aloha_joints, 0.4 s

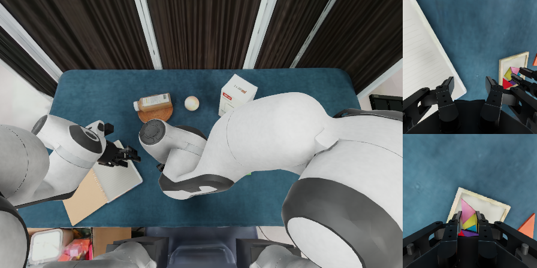R joints 10 23 35 -134 -35 147 -13, 352 108 52, 6 -8 -100, 66 -75 9, 22. L joints 3 -1 11 -159 -43 142 -5, 342 276 75, -1 -44 -90, 21 -88 43, 54. Camera 123 11 856, 40 0 -92, 2 -100 0
[0.054, -0.012, 0.191, -2.768, -0.750, 2.483, -0.083, 0.63, 0.169, 0.400, 0.608, -2.337, -0.619, 2.571, -0.226, 0.26]

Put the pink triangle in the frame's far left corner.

[0.054, -0.012, 0.191, -2.768, -0.750, 2.483, -0.083, 0.64, 0.283, 0.425, 0.543, -2.278, -0.588, 2.501, 0.093, 0.14]
